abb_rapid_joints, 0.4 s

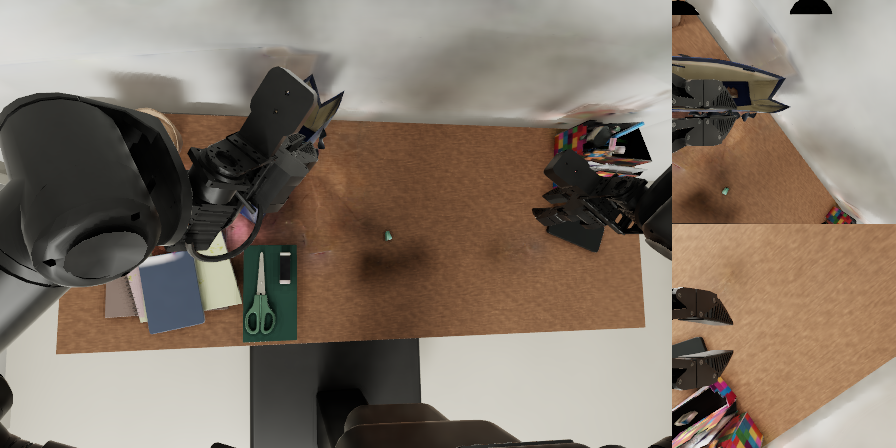R joints -101 -70 98 -119 -71 88 15, 399 -369 111, 8 -11 -99, 78 -61 13, 32. L joints 65 114 92 -112 133 71 32, 454 170 302, 43 -33 -84, -62 -78 -1, 7. Camera 301 204 848, 7 -16 -99, -1 -99 16
T_ROB_R: MoveAbsJ [-100.7,-70.2,97.7,-119.2,-71.0,87.6,15.3], vmax, fine, tool0;
T_ROB_R: g_MoveTo 32.3;
T_ROB_L: MoveAbsJ [64.7,114.2,92.3,-111.6,132.8,70.7,31.7], vmax, fine, tool0;
T_ROB_L: g_MoveTo 7.4;

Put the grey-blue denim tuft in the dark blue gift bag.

T_ROB_R: MoveAbsJ [-107.0,-53.0,115.0,-111.2,-139.8,57.6,-49.0], vmax, fine, tool0;
T_ROB_R: g_MoveTo 32.7;
T_ROB_L: MoveAbsJ [68.7,110.3,97.4,-110.1,115.5,73.4,13.6], vmax, fine, tool0;
T_ROB_L: g_MoveTo 0.0;
